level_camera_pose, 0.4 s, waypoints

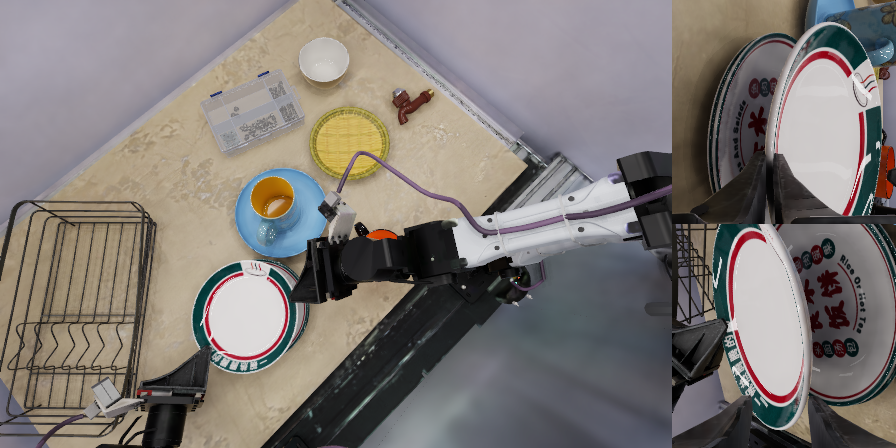R -62 633 37, -84 53 -2, 52 82 23, 35. L -243 681 -69, -5 38 92, 38 -85 37, 5. Camera 767, -1 97 24, 100 1 0
R484658259416553498552582523035 L439670233495538592538415537005

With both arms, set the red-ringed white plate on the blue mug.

R479667260419558498556579525036 L439670233495538592538415537000
